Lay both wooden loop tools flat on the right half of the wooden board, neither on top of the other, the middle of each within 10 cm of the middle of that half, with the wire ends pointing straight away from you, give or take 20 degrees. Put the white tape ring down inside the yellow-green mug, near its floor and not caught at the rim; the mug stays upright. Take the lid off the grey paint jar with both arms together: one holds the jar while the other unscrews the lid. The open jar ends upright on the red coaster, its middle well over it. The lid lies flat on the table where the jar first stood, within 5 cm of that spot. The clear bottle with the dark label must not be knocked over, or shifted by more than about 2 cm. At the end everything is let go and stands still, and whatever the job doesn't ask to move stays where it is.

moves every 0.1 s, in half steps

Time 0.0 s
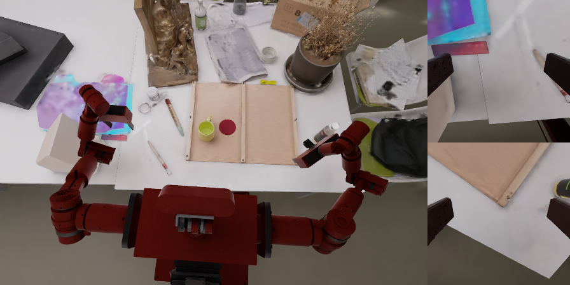C571 R600747323500598521583488555094e638723293 L398754357502600501600498491094e376730321

R500498500500500500460 L500500500500500500460
R498496500500500500460 L502496501502500500460
R498498500500500500461 L502496501502500500461
R498498500500498500480 L502498501500500500480e486492501
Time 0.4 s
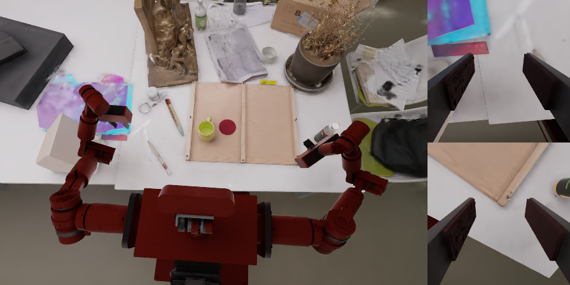C571 R600746322500598521583488554046e638723293 L398754357502600502600498490046e376730321

R498498500500498500491 L502498501500500500491e486492501
hold
hold
hold
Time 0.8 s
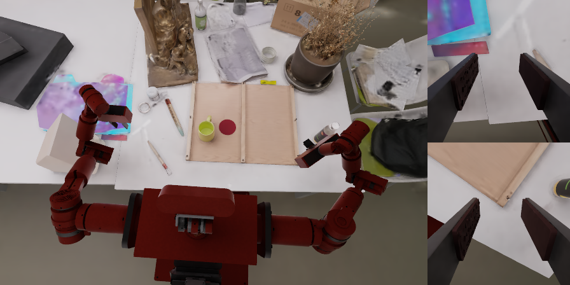C571 R600746323500598521583488555041e638723293 L398754357502600502600498491041e375729321

L504504499498494499500e498498500
L517516496488482493500e506500501
L533528492477468489500e517502502
L549538488468458487500e524504505
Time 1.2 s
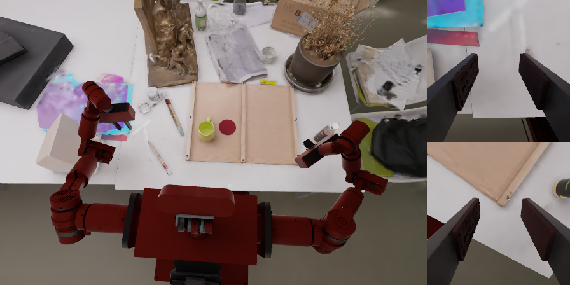C571 R600746323500598521583488555040e638723293 L402759356508599490599493510041e377730321

L559542482461450485500e528506504
L566542476455446486500e532506503
L568538475454450490500e532504503
L562530475457456494500e528502504
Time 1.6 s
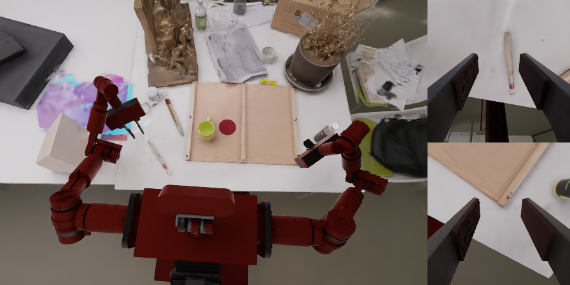C571 R600746323500598521583488555040e638723293 L416767351524591466587495549041e383731322

L551520480466466496500e521502501
L532512486479480497500e513502501
L511504495494492499500e504502499
hold
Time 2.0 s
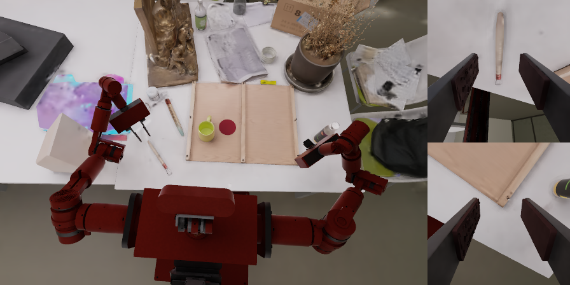C571 R600746323500598521583488555040e638723293 L421769349530586459580500560041e386731322

hold
hold
hold
L510526489e503516489
L532584463e511552458
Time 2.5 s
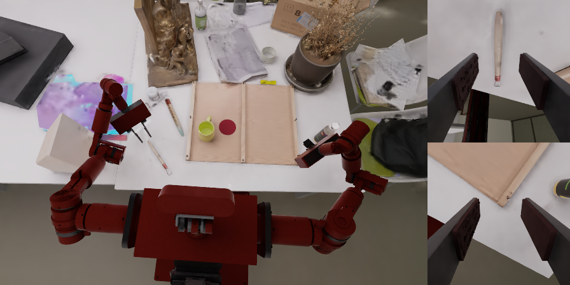C571 R600746323500598521583488555040e638723293 L423774347531586459580500560041e386734320

L549622437498502500500e515576433
L541600441e512562439
L518544471e506526472
L503508495
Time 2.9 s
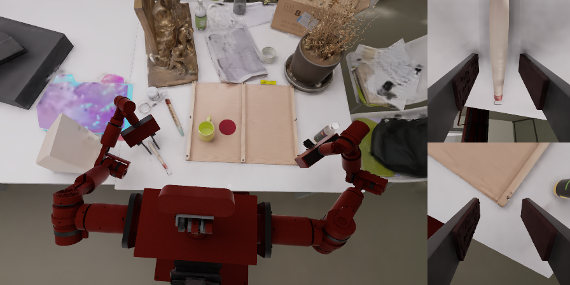C571 R600746323500598521583488555040e638723293 L429789339530586458581500559040e388744311

L504500499
hold
hold
L500500500500500500460
L500500500500500500460
